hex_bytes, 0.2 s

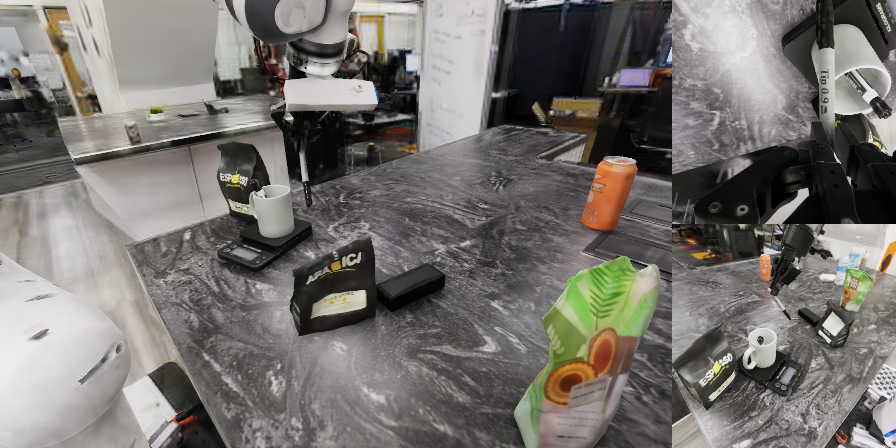R -75 160 660, -24 88 42, -94 -11 -31, 9. Camera 390, -2 45 89, 100 5 0

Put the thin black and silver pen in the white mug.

6E192A7D46AD6145F2FF5
